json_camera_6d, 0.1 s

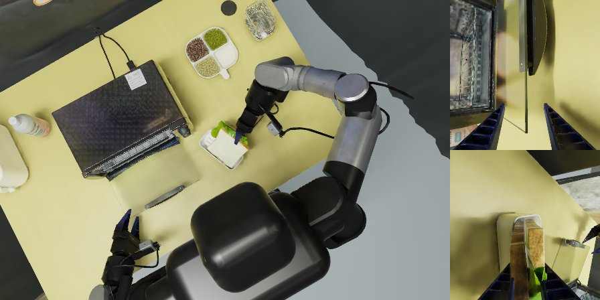R 45 -29 1255, -27 72 63, -44 49 -75, 27. L -310 222 1276, 14 -80 59, 30 60 74, 51. Camera 1347, 0 -8 -100
{"right": {"position": [0.045, -0.029, 1.255], "rotation": [0.857, 0.483, -0.181, -0.436, 0.492, -0.754], "gripper": 0.027}, "left": {"position": [-0.310, 0.222, 1.276], "rotation": [0.944, -0.068, -0.323, 0.297, 0.602, 0.741], "gripper": 0.051}}

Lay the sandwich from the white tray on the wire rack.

{"right": {"position": [0.047, -0.031, 1.243], "rotation": [0.857, 0.483, -0.181, -0.437, 0.492, -0.753], "gripper": 0.020}, "left": {"position": [-0.310, 0.222, 1.276], "rotation": [0.944, -0.067, -0.322, 0.296, 0.602, 0.742], "gripper": 0.050}}
